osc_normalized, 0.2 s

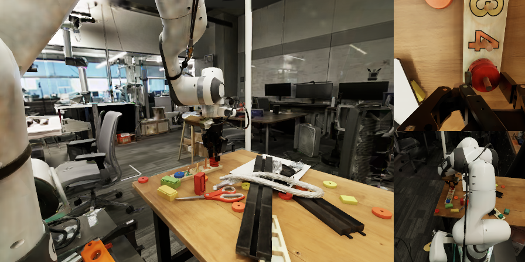R 595 248 47, 0 0 -100, 7 100 0, 36. Camera 76 -304 319, 60 77 -21, 78 -62 -3

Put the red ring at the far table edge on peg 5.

[0.004, 0.003, 0.004, 0.000, 0.000, 0.000, 0.86]
